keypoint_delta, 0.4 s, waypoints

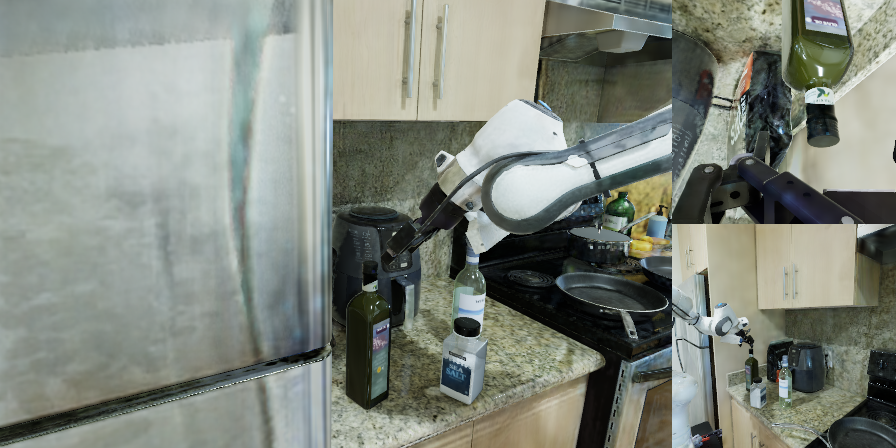R 117 243 720, -49 78 38, -61 -1 -79, 88. Camera 575, 0 24 97, 100 0 0

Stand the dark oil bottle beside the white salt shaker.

R491504502498501496505503502
